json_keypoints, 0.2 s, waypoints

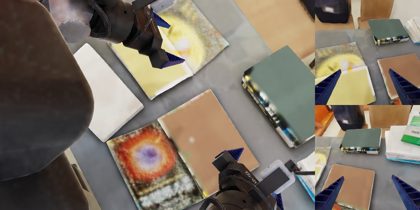R 386 -187 176, 71 29 -64, 23 -96 -18, 103. L 386 154 167, 70 -28 -65, -21 -96 18, 103. Camera 142 -196 975, 16 28 -95, 87 -50 0
{"right": {"points": [300.2, -221.3, 253.0, 371.4, -127.6, 187.1, 399.8, -245.7, 165.3]}, "left": {"points": [301.3, 187.5, 245.1, 372.4, 94.5, 178.1, 398.9, 212.8, 155.4]}}

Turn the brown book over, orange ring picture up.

{"right": {"points": [284.7, -220.4, 235.2, 349.4, -121.5, 170.0, 380.8, -237.5, 142.0]}, "left": {"points": [284.8, 168.6, 229.8, 348.7, 69.9, 163.6, 379.5, 186.0, 135.3]}}
